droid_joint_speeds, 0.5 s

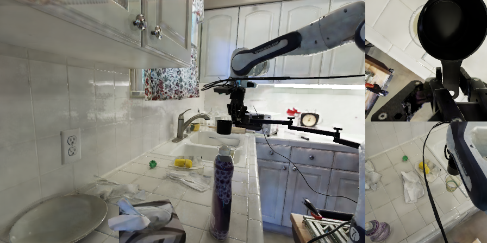R joints -17 -5 -27 -111 -3 108 106, 382 -386 433, -1 -3 -100, 51 -86 2, 22. Camera 449 572 575, 20 -97 -16, -98 -21 3

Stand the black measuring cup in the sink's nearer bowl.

[-0.14, 0.39, -0.09, 0.24, 0.21, 0.08, 0.21, 1.00]
